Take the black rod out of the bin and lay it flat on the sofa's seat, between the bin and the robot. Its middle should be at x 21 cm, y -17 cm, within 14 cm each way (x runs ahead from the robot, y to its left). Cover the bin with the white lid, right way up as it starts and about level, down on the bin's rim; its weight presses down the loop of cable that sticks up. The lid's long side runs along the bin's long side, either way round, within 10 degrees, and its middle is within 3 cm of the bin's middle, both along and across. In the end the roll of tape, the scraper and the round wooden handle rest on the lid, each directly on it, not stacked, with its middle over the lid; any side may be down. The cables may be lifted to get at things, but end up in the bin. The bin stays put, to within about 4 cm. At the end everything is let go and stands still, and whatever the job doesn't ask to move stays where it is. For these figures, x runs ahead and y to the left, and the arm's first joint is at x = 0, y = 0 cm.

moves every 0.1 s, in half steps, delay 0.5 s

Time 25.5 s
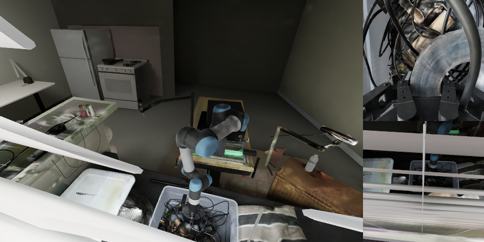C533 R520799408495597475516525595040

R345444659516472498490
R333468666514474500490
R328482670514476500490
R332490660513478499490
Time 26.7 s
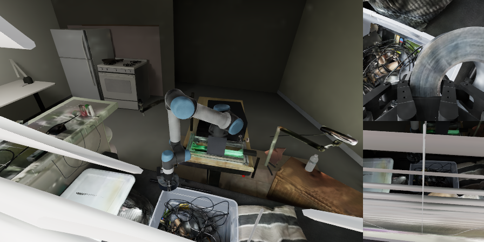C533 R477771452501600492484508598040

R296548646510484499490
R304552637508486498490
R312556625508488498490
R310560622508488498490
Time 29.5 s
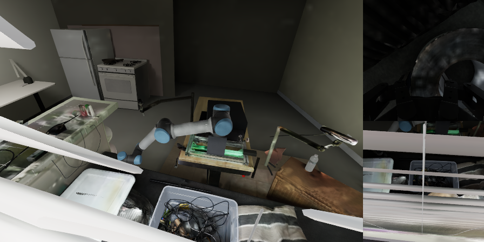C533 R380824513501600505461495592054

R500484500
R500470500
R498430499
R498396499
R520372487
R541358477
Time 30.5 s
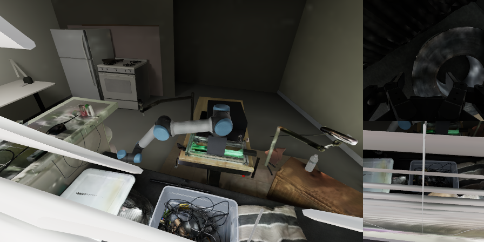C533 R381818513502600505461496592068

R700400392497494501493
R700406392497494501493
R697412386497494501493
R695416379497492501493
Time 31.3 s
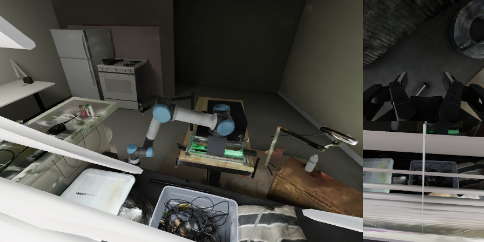C533 R413790496501600505459496591057

R674464305497492501500
R665476297496492502500
R645490298497492501500
R630498303497492501500
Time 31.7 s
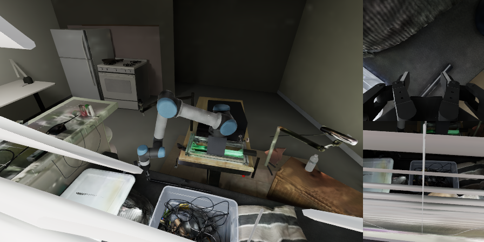C533 R436781481501600504456497590050

R618506300497494501500
R610512292497494501500
R605536286497494501500
R604560281497494501500
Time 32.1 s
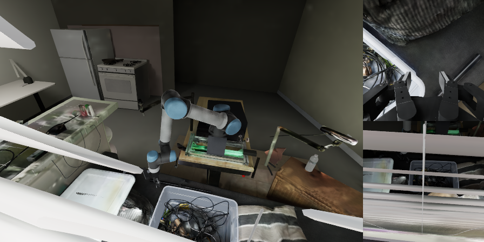C533 R457776458501600503453498588047

R591600299497494501500
R578634319498494499500
R559656359
R544666393
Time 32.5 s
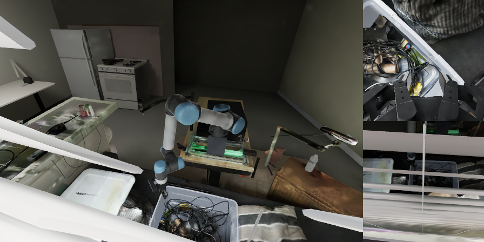C533 R471776435500600502451498587047

R531644427
R522618452
R514582471
R511552483
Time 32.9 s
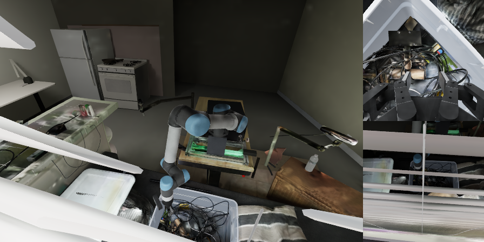C533 R481785411499600501449499586047

R508530491
R508518496
R507512497
R506508499
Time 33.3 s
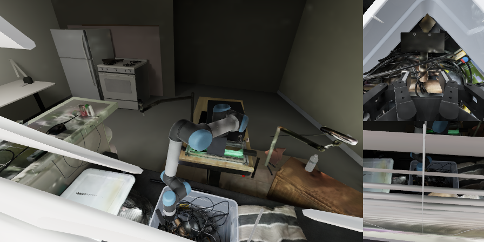C533 R485802400500600500448499585047

R504506498
hold
hold
hold
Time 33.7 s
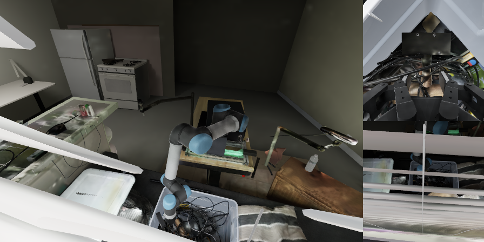C533 R485807399500600501448499585047

hold
hold
hold
hold
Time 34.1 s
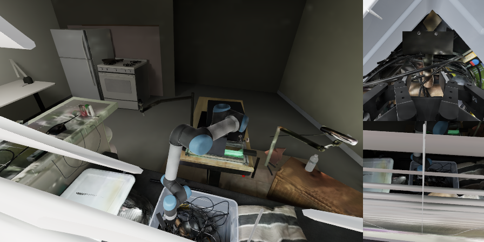C533 R486808399500600501448500585047

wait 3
R493510503500498500500
R489522505499494497500
R487546506501492496500
R488568507501492496500
R492574504502494497500
R497576505
R499562504
R499550504
R499536504500500500460
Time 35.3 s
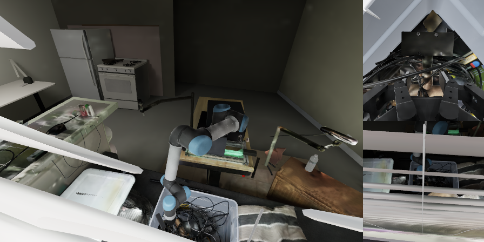C533 R485810399501600501446500584047

R501526503500500500460
R501516503500500500460
R501510503
R501506503500500500468
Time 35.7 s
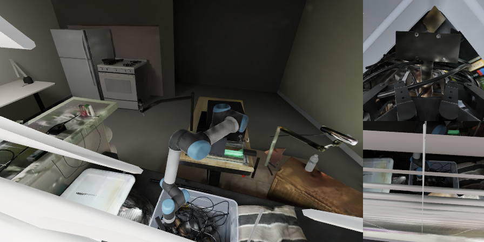C533 R485818399502600501444500583047

R501502503500500500480
R499496502500500500480
R499488502500500500480
R499472502
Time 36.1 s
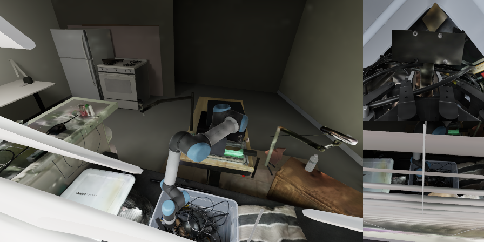C533 R485821399502600501444500583026

R499458502
R496448499
R496444499
R497454498
R497468498
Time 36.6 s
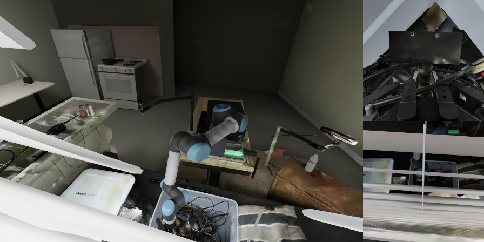C533 R485820399502600501444500583020

R497480498
R497488498
R497490498
R497492498
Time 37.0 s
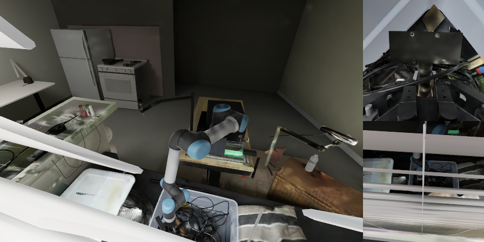C533 R485816400502600501444500583020

R497494498
R497496498
hold
hold
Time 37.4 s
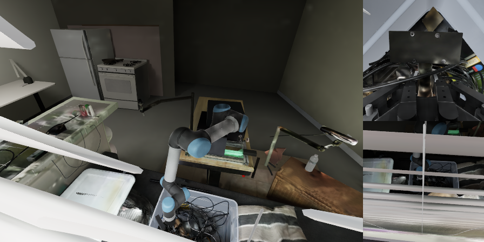C533 R485813400502600501444500583020

hold
hold
R501490506
R504478512500502500490
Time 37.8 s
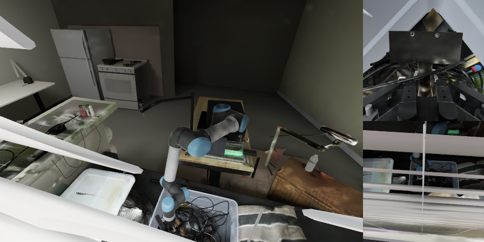C533 R485812399502600501444500583020

R510444528500506500490
R515412543499510502490
R521374559499514502490
R525346574499516502490
R522330591498520503490
R514322605499524504490
R489336629498534506490
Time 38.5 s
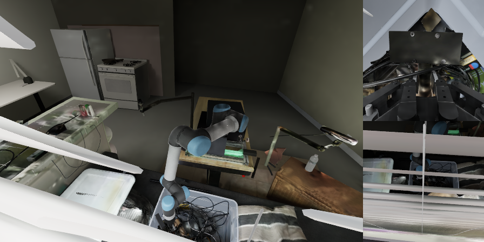C533 R485809401502600501445500583020

R464352649497544508490
R432390666497554508490
R403424676498560511490
R380456687498566511490
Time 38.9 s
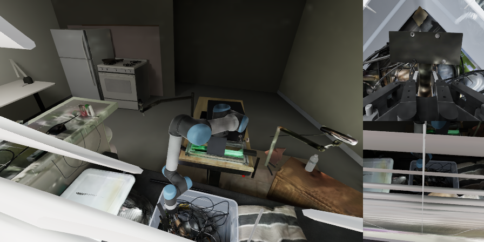C533 R487793409501600501450500587020

R361476693497570512490
R350488698497572512490
R344494701497574512490
R345502700497572512490
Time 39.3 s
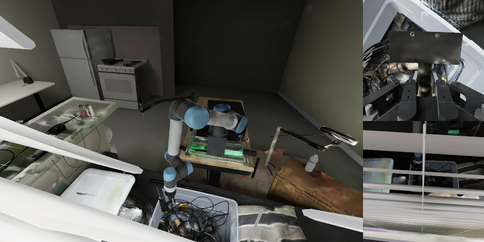C533 R483775425499600500466500594020

R347510696497572512490
R364542674498564511490
R381572652497556508490
R412622612498542506490
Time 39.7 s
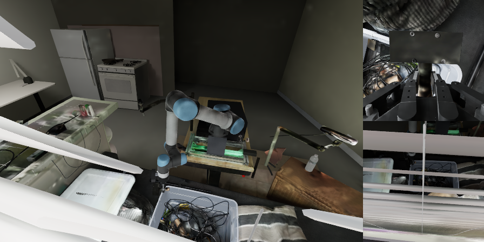C533 R467771448494600500493500600020

R438662579499530504490
R464694548499518502490
R484712525499510502490
R495710511
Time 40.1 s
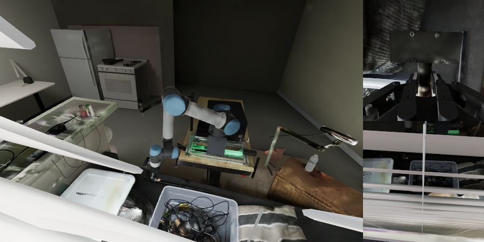C533 R449771470489599501522502597020

R501704503
R504674501
R506646499
R507614500
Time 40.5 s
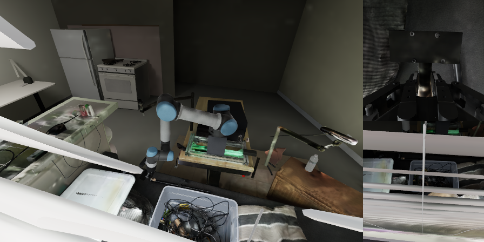C533 R439788481487599502536503593020

R507590500
R507564500
R507544500
R507528500
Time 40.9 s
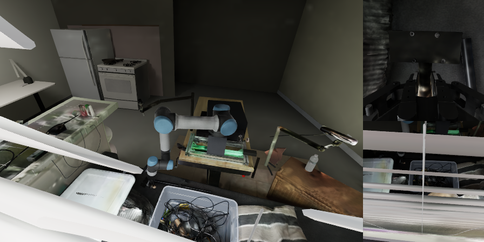C533 R438811482487599502537504593020

R506520499
R506512499500500500527
R506506499500500500527
R506502499500500500527
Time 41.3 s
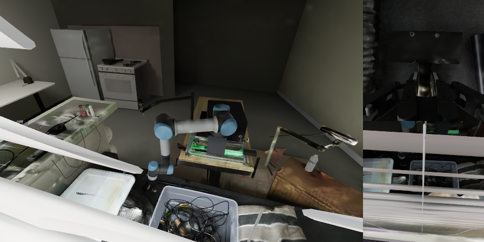C533 R438822482486599502537504593020

R503498499500500500527
R503498499500500500518
hold
hold
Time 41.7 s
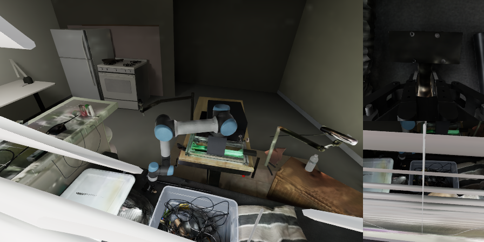C533 R438824482486599502538504593020

hold
hold
hold
hold
